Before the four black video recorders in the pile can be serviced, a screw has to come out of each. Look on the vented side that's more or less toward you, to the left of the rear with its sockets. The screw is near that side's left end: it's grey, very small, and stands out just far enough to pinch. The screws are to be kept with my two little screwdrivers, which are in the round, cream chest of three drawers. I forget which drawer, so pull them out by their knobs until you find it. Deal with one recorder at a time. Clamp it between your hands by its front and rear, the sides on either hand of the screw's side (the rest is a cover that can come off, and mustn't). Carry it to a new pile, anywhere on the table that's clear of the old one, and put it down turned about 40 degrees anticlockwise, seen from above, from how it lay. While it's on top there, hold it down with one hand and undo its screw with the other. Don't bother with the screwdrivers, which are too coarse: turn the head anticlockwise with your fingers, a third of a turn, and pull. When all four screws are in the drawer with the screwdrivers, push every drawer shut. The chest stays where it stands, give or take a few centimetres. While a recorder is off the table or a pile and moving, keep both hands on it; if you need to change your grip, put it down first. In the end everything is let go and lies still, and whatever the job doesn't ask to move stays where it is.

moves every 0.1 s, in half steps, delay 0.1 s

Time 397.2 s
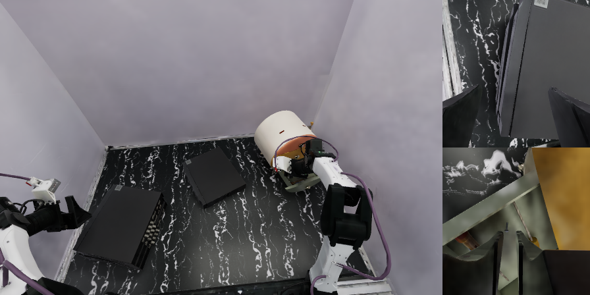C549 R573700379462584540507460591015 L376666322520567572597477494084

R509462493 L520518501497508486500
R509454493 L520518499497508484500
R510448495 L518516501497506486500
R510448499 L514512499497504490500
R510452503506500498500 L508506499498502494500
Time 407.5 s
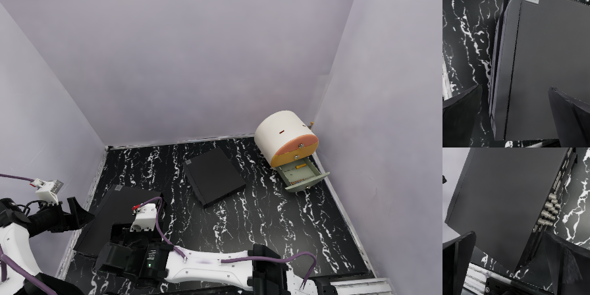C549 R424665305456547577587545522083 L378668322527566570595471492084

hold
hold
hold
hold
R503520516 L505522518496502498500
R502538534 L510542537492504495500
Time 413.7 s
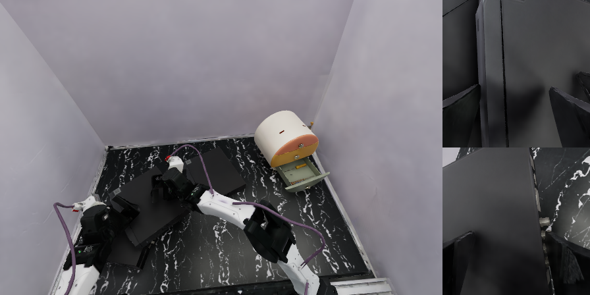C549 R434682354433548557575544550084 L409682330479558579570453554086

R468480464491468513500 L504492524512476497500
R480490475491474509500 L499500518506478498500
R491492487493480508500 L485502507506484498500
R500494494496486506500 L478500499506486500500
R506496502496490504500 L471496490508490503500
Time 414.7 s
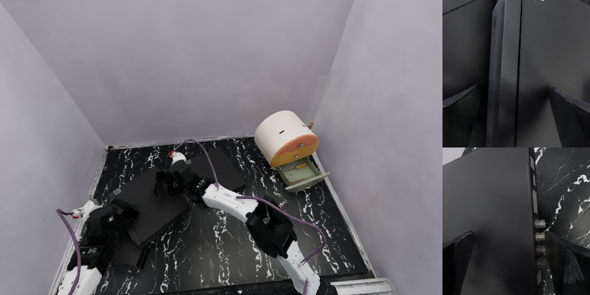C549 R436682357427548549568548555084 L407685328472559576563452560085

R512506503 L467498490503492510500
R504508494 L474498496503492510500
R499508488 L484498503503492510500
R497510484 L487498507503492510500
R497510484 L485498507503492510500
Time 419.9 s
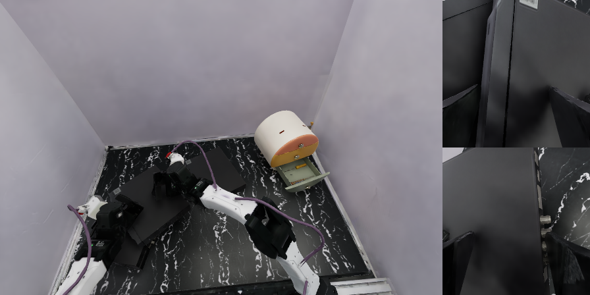C549 R434682355428549549569547555085 L407684332464556575563455564086

R483486487501494508500 L519484515511508493500
R483486487501494508500 L519482515511508493500
R483486487501494508500 L519482515511508493500
R483486487501494508500 L519482515511506493500
R483486487501494508500 L519484515511508493500
R483486487501494508500 L519484515511508493500
R483486487501494508500 L519482515511508493500
R483486487501494508500 L519484515511508493500
R481484485504492506500 L521478519513508493500
R481482485504492506500 L522472524515508493500
R479478483506492506500 L526468528514510495500
R477476480508492507500 L528462532516510495500
R479462485510492505500 L532450536514510499500
R481446487512490505500 L533440540514510503500
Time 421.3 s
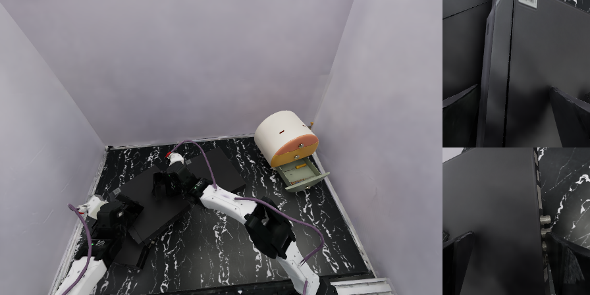C549 R434682355429549550570544556085 L408684332464557574563457564087

R489438491512490505500 L539436545512510505500
R496434494512490507500 L543434549514510505500
R504436496510492507500 L544432555516508503500
R510432499509492509500 L546430559518508501500
R516426503507492511500 L548430563522508499507
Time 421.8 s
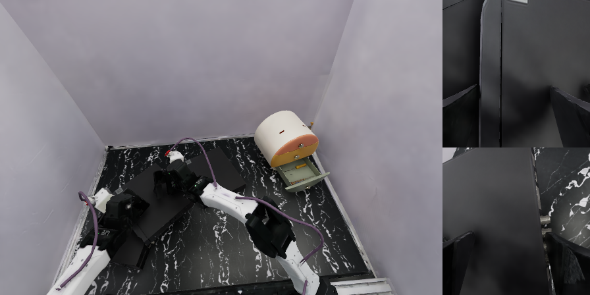C549 R437682358431550552572539558085 L414683335464563569568466566088

R520420503507492513500 L550428568526506498500
R526418504507490515500 L551428572528506496500
R530416502505490516500 L551426574530504496500
R534418500505488516500 L551426578532504494500
R536420496505488516500 L549424577534502494500
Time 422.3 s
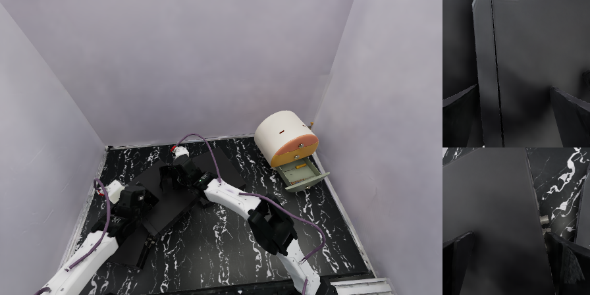C549 R442681364433550555574538556085 L421682339467565568571469563088

R536422494505486516500 L549426577534502494500
R534426494505486518500 L547426577534500494500
R534428494505484518500 L547426577534500494500
R535432492503484518500 L547426577534500494500
R533432492503484516500 L547426577534498494500
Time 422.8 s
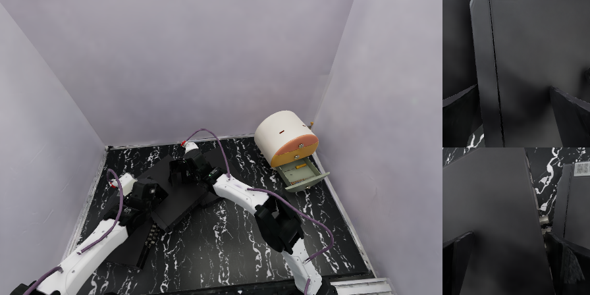C549 R451680370433549556574538555085 L429682345470566569573470561088

R533434492503484516500 L547426577534498494500
R533438490503484514500 L547424579537498492500
R533440488503484514500 L547426577537498492500
R533442486503484514500 L547424577537498492500
R535442486503484512500 L547422577537498492500
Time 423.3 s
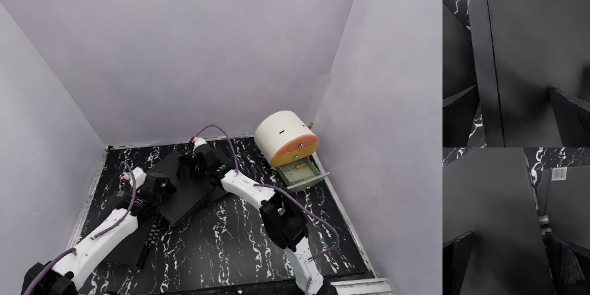C549 R458680375433549557575539554085 L436683350472566569575470559088

R533444484503484512500 L547422579537498492500
R533444484503484512500 L547422577537498490500
R531448482501484512500 L547422577537498490500
R531450480501484512500 L547422575537498490500
R531452480501484510500 L547420575537500490500
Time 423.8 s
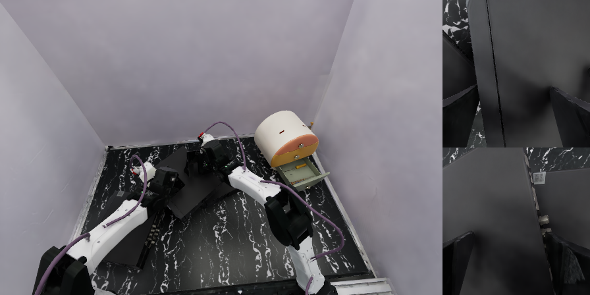C549 R465680381434548558575539553085 L443683356474567570576470557088

R531452480499484510500 L547420575539500491500
R529452480499484510500 L547418575539500491500
R532454478499486510500 L549418576539500491500
R532454478499486510500 L551416578539500491500
R532456478499486510500 L551416578539500489500
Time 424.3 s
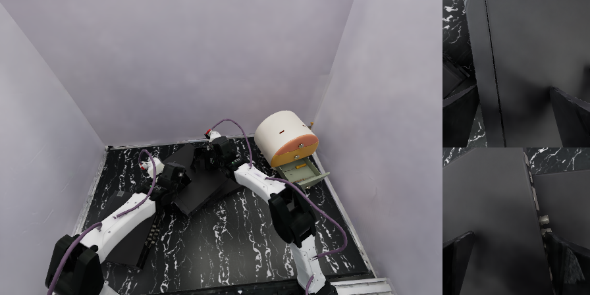C549 R472680385435547559576540552085 L449683361476567571578470555088

R530456476499486510500 L549416576539500489500
R528458476497486510500 L547416573537498488500
R528460474497486508500 L549416574537498488500
R528462474497486508500 L551416574537498488500
R526464474495486508500 L551418572539498489500
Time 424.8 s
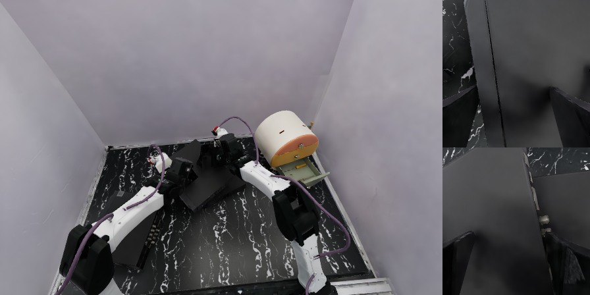C549 R479679390436546562577539550085 L455683366478567571579470553088

R524466472495484508500 L549418572539498489500
R524470470495484508500 L549418570539498489500
R524472472495484508500 L549418572539498489500
R522476469493482508500 L549420572537498488500
R520480469493482508500 L549422572537496488500
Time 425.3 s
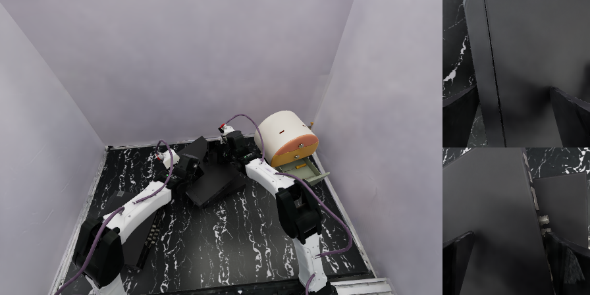C549 R485679394438546564578539549085 L462683371480566572581469550088

R518484469491480507500 L549424570537496488500
R516488469491480507500 L548426567537494486500
R510496467491480509500 L544432565537494488500
R506504464489478509500 L542436565537494488500
R504516464489478507500 L540442565537494488500
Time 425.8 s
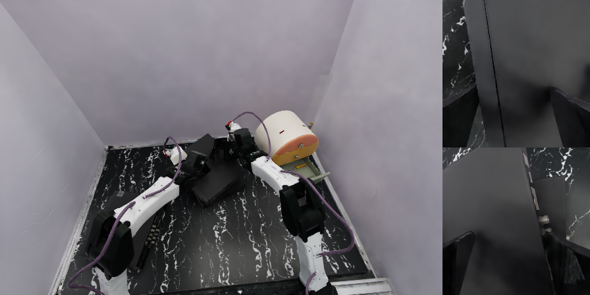C549 R491678397439545565579538548085 L467685375482566573581468549088

R503530462487478507500 L538444563539494487500
R501546462486480505500 L536448563541494487500
R503562462484482503500 L534446564543494487500
R503576462484484503500 L536450565543494485500
R501586460482484501500 L536454563545496485500
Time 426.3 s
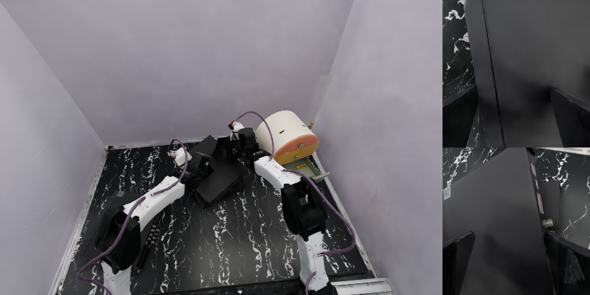C549 R493680399436542565577538551085 L469691377481567572580468550088

R499588458482484499500 L534454560545496483500
R499586458480484497500 L534452558545496481500
R502604446472486494500 L537466549539498481500
R506624434462486491500 L537480541531500480500
R515638429455490489500 L532494532523500484500
